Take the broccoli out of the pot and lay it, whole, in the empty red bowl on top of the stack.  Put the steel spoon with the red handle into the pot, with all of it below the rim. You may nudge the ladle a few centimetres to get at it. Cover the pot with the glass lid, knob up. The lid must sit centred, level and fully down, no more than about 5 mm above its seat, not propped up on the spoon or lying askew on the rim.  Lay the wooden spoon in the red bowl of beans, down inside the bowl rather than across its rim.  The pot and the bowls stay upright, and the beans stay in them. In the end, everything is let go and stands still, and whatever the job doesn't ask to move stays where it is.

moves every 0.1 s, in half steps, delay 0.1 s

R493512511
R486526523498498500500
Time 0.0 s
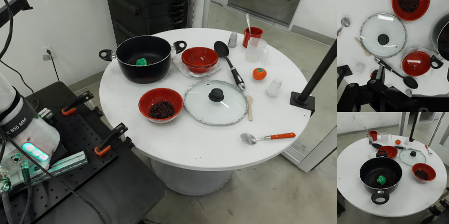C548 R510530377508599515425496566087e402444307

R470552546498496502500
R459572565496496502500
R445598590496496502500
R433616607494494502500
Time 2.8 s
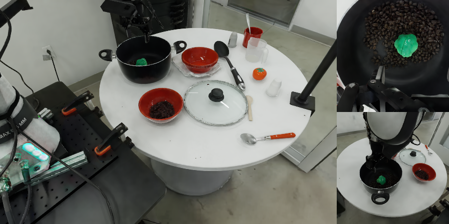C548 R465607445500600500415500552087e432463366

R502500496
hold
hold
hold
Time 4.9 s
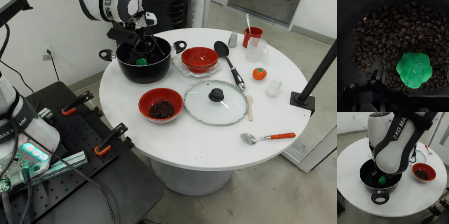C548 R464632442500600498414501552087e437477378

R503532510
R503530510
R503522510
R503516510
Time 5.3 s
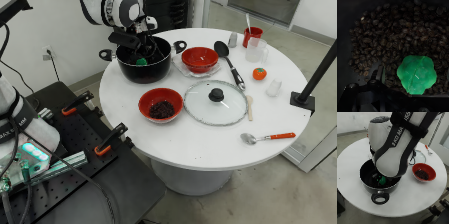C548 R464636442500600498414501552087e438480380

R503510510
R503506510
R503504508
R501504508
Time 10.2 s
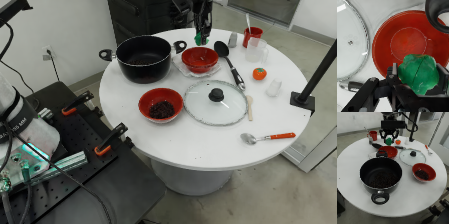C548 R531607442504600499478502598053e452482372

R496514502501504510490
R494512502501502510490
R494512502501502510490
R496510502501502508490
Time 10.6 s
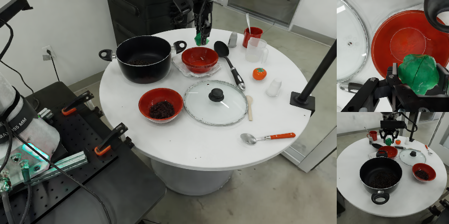C548 R531608442502600499480502598053e453483373

R498508502
R498506502
hold
hold
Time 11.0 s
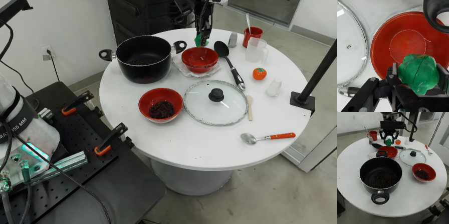C548 R531609442500600499480501598053e454484373

hold
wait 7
R500516498
R500534500
R500564500
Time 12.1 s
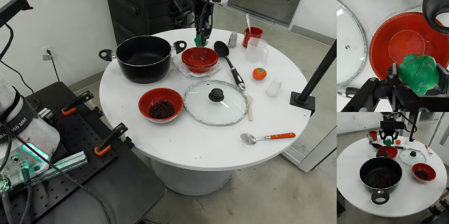C548 R530610442499600500480500598053e454485373

R500588502
R505598508
R511596513
R515582515504498494490
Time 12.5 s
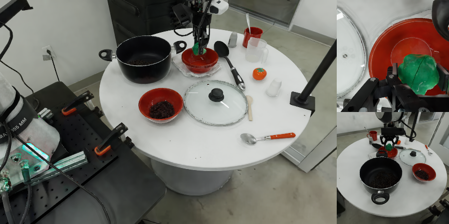C548 R528621440498600498480502598053e456490375

R515568517504498494490
R515550517504500494490
R515538517504500496490
R515528515504500496490
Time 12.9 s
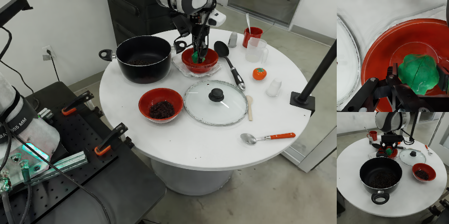C548 R528630441498600497479502598053e457496377

R515524515504500496490
R513520513504500496490
R511518513504500496490
R509516511504500496490
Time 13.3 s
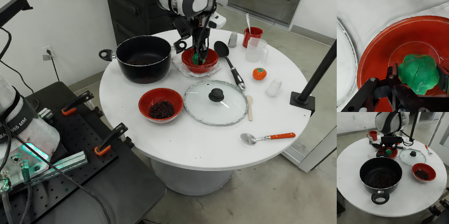C548 R529631441498600498480502598053e458498377

R509512511504500496490
R509510511504500494490
R509510511504500494490
R509510511504500494490
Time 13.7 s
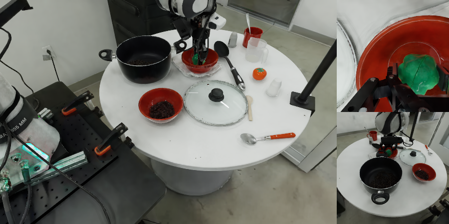C548 R529632441498600498480501598053e458499377

R508510507
R504508504
R502504502
hold
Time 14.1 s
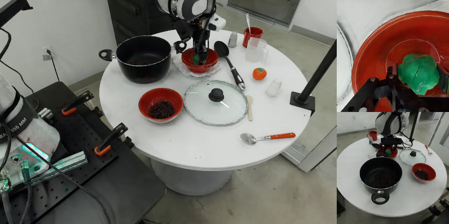C548 R530633442500600500480500598053e458500377

hold
hold
hold
R500494500500500502535
R498492500500500502535
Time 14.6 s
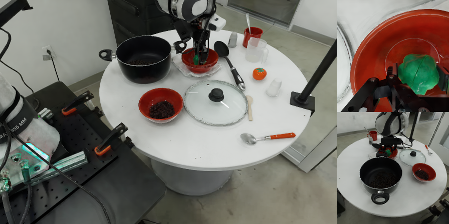C548 R530633442500600500480500598053e458500378

R498478500500500502535
R498466498498500502527
R496434494498500502517
R495404490498500502508
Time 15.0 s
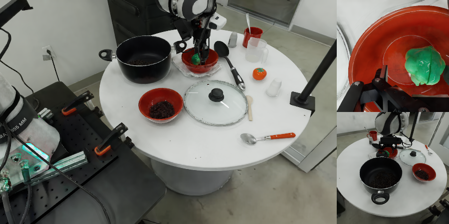C548 R532631444501600501480499598088e458498377

R498390470
R500388448494500504500
R511418407494500506500
R524448375494502506500
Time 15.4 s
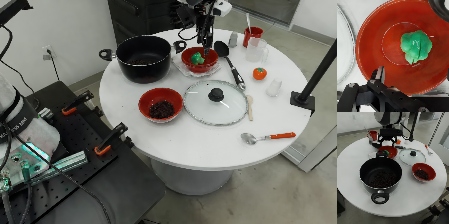C548 R535617443503600503480498598088e458492374

R539478339494504506500
R550494317494504506500
R559500312496504506500
R561500314498504504500
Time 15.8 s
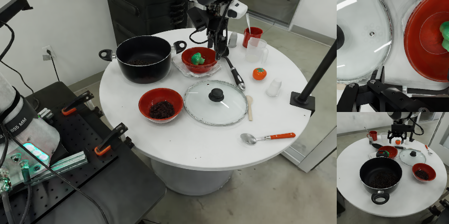C548 R544616424501600500482500598088e461487368

R562498320500504502500
R560496326
R560494328502504502500
R561494330
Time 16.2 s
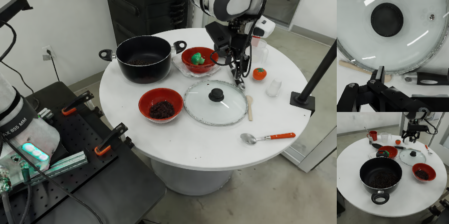C548 R559618394500600499485501599088e468486357

R563496332500504500500
R565498333500504500500
R567502341
R570504349500504500500
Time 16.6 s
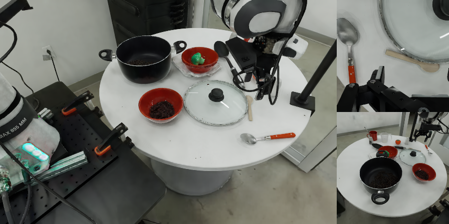C548 R570618368500600500488500599088e474487347

R566508369
R561510386
R545512417500502504500
R535510439
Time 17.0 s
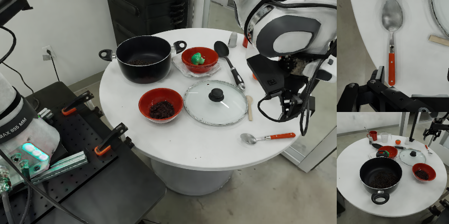C548 R579618350502600500490500599088e478489340

R521506464
R512504481
R503502492
R498502496
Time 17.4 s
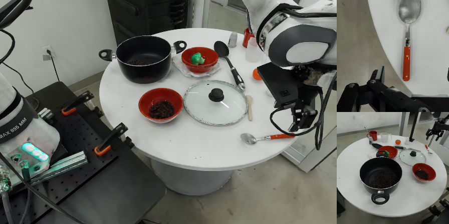C548 R583619344502600500491500600088e480492337

R494500496
R494500496
R492500495
R492500495
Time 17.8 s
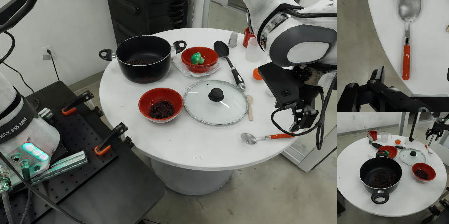C548 R583619344502600500490500600088e480492337

R494500496
R498500494
R500500496
hold
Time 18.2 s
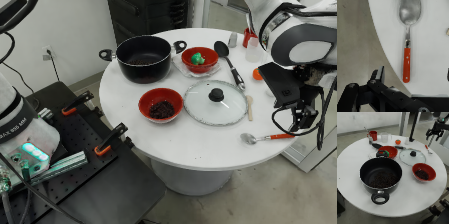C548 R582619344500600500490500600088e480493337

hold
hold
hold
R498516500500500500460
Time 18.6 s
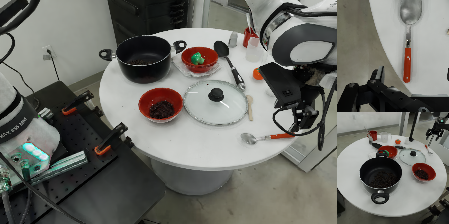C548 R582619344500600500490500600088e481493337

R498534500500500500460
R498560500500500500460
R502580500500500498460
R506584500500500496468
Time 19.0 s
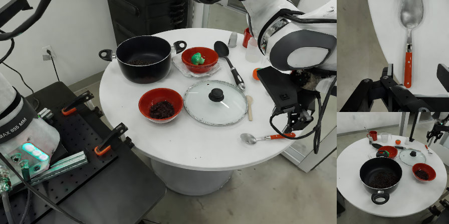C548 R581624343498600500490500600059e482495337

R512580501500500494478
R514564503500500494488
R516550505502500494500
R516532505502500494500
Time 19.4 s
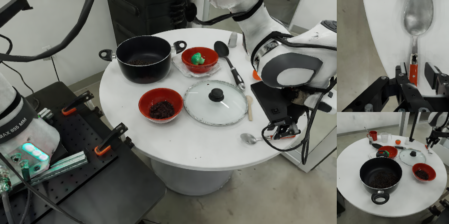C548 R580635343497600499490501599032e484503338

R516522505502500494500
R516514505502500494500
R514512505502500494500
R514510505502500494500
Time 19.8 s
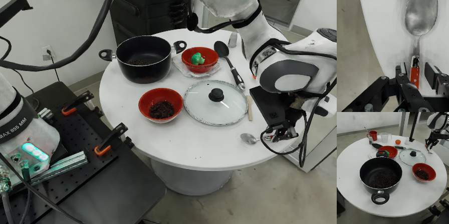C548 R580639343497600498489501599032e485506338

R512512503504500494500
R510512503504500494500
R510512503504500494500
R510510503502502494500
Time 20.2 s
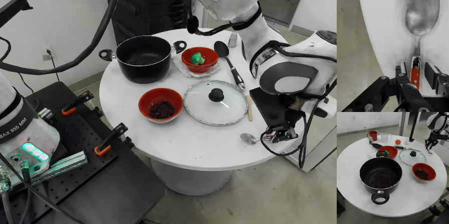C548 R580640343497600498489501599032e485507338

R512510505502502494500
R511508507502502494500
R511506507502502494500
R510504505502502494500
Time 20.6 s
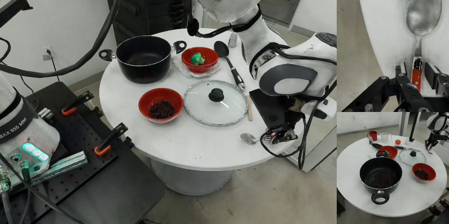C548 R581641343497600498489501599032e485508338

R510504505502502494500
R508502505502502494500
R504502502
hold
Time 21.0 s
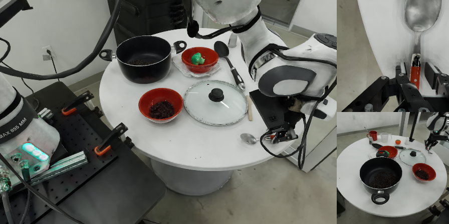C548 R582641344499600499489500599032e485509338

hold
R496498498
R494498500
R494498500
R494498500
R494498498
R494498498
R494498498500500502468
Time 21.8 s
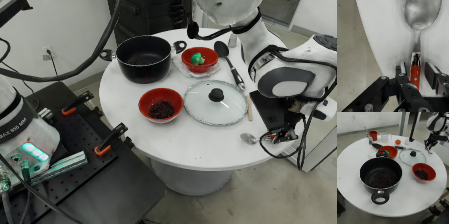C548 R582642344500600500490500600032e485509337

R494498498500500502468
R494498500500500502471
R494500500500498502481
R494500502500498502487
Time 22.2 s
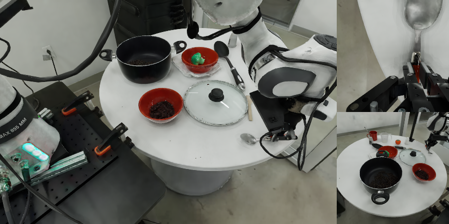C548 R583641343500600500490500600013e485508337

R494500502500498502487
R494500502500498502487
R496500502
R496500500
hold
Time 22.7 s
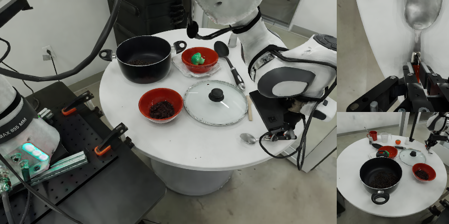C548 R582641344500600500490500600013e485508337

hold
R498482498
R498464498
R498428498
R500394498
R491364507
R481346515
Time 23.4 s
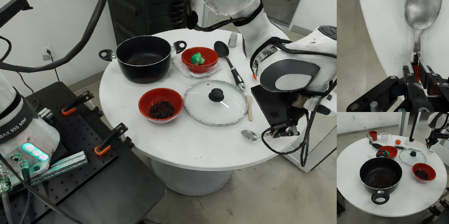C548 R582635344500600501490499599013e484503337

R453362536
R428384553
R396422578
R374450597494504500490
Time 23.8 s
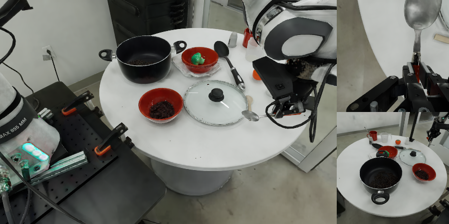C548 R575615352499600502488498599013e476487340

R365468608494504498490
R365476610494504494490
R369476608496506494490
R374472605497506492490
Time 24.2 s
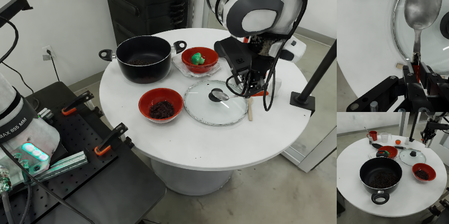C548 R553614372496600501487499599013e466476347

R380470605499506492490
R383468605499506492490
R385468609499506492490
R389470612499506492490
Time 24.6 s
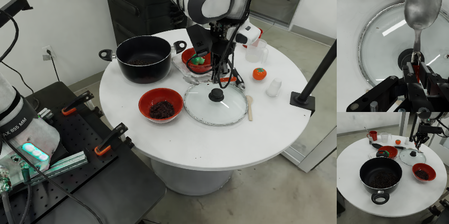C548 R532613389496600500487500599013e456469354

R391470616501506490490
R393472618501506490490
R395472618503506490490
R394472622503506492490
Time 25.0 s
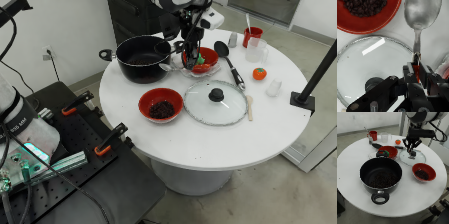C548 R514611405496600499487501599013e447465358

R398474622503506492490
R400474625503506492490
R408476619503506492490
R417478614503506492490
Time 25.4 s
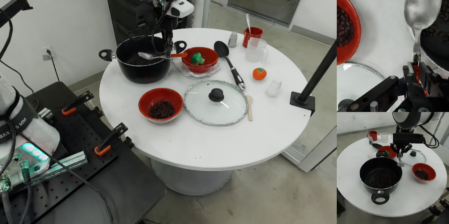C548 R494610422497600498487501599013e438463363

R432478601502506494490
R447478594502506494490
R464478581502508494490
R476480574502508496490
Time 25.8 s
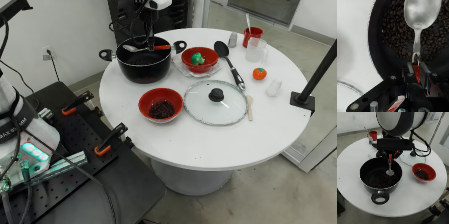C548 R477609436498600499487501599013e431463367

R489484561502506496490
R498486552500506496490
R509488543500506498490
R513490537500506498490
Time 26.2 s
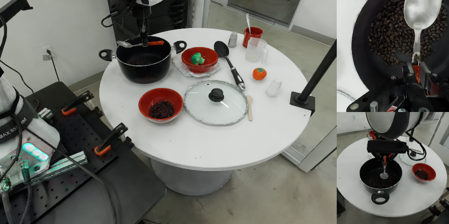C548 R472608441499600500487500599013e428463368

R519490534500506498490
R520492530500506498490
R520492530500506498490
R520492530500506498490
R520492530500506498490
R520492530500506498490
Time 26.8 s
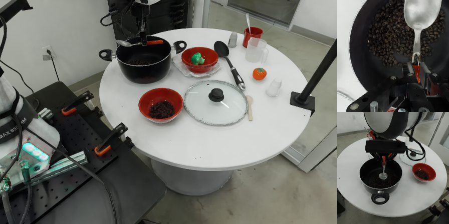C548 R472607442499600500488500599013e428463368

R520494528
R518498521
R513502513
R508504505
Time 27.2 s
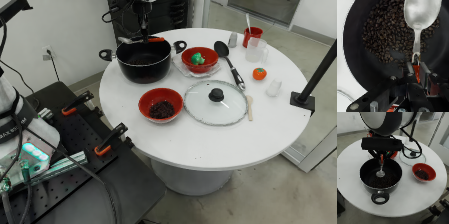C548 R474606445499600500490500599013e429464369

hold
hold
R498496498
R498496498
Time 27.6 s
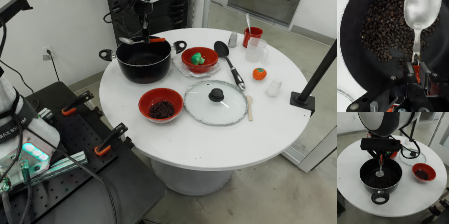C548 R474607445499600499490501599013e429466371

R498496498
R498496498
R498496498
R498496498
R498496498
R498496498
R498514498
R498532498
R498564498
R498596498
R500616502
R499624508
R501614512
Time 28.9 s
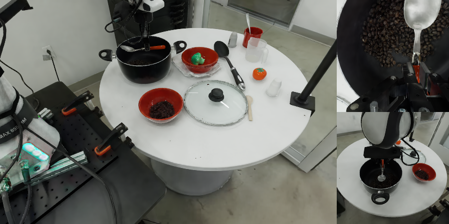C548 R474617443500600497489503599013e430469374

R505602518
R506584521506502502490
R508570521508502503490
R506556521508502503490
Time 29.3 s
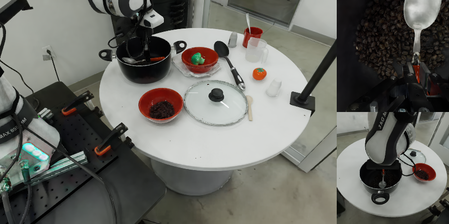C548 R473631443501600497489504599013e432478381

R507546519508502503490
R505538516506502502490
R503532516506502502490
R503528516508502503490
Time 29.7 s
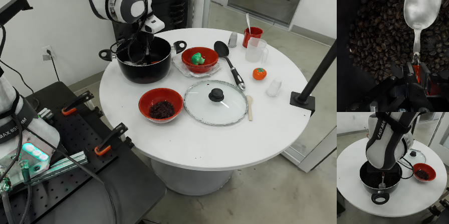C548 R474634443501600497489503599013e433481383

R503526514508502503490
R501524512508502503490
R501520512506502502490
R501518512506502502490
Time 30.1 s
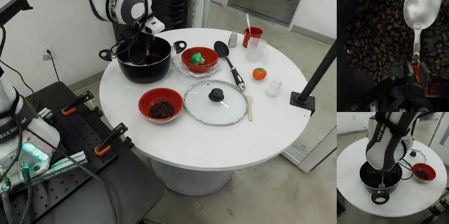C548 R474636443501600497489503599013e433482383

R501518512506502502490
R501518512506502502490
R501516510506500502490
R504512506
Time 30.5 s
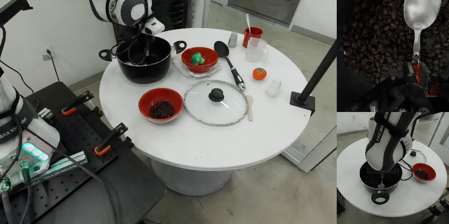C548 R474637445501600499491501600013e434483384

R504506502
hold
hold
R498496502
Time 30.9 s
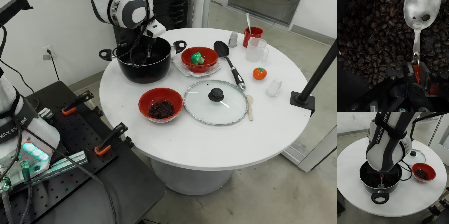C548 R474638445500600500490500599013e435484384

R496496500
R496498498
R498498498
R498498496
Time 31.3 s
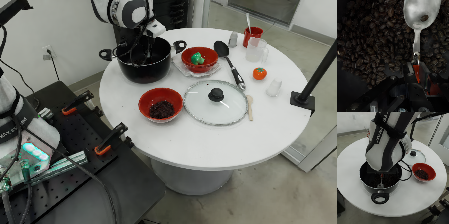C548 R474638445500600500490500599013e435484384

R498498496
R498498496
R498498496
R498494496498500500540
R498492496498500500540
R498476496498500500540
R498462496498500500540
